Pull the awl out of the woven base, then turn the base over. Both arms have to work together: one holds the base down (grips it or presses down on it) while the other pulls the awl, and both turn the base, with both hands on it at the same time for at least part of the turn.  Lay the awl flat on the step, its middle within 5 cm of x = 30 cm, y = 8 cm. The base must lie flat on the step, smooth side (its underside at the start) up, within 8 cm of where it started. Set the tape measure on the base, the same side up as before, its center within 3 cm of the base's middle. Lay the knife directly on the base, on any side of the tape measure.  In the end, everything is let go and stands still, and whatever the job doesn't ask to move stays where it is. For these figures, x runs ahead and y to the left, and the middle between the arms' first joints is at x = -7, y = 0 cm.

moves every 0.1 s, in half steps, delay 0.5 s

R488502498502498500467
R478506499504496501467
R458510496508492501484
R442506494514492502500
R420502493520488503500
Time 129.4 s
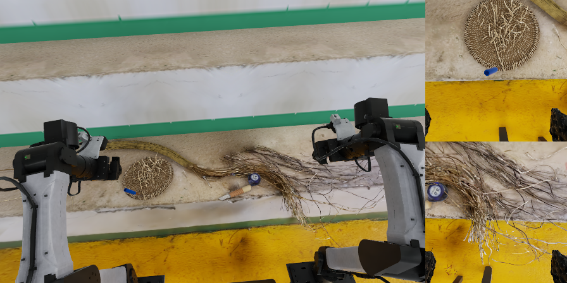C548 R587637356494588547600502509094 L408635344496587549600503503094

R408502495526488504500
R389508497529486506500
R379512501531488506500
R360512505537486509500 L500502502
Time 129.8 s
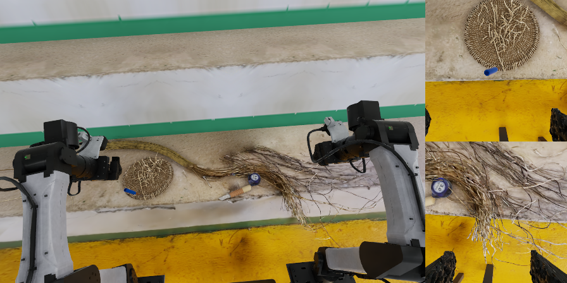C548 R582640356491589545599503513062 L408635344496587549600503503094

R349512509541486512500 L499504504
R341512512542486516500 L501514510498500500500
R338506518546486519500 L501522518
R333502521546488521500 L504534531496500499460
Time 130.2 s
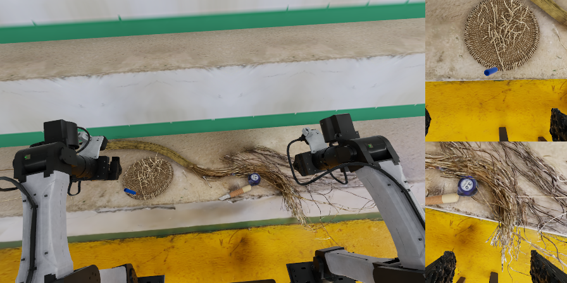C548 R565645352484586549596502528062 L408635344496587549600503503094

R327506522546486521500 L504540543496500499460
R321508521544484520500 L504550555494498499460
R320506517543482522500 L502556561494496501460
R318500517543480524500 L502566571492494501460
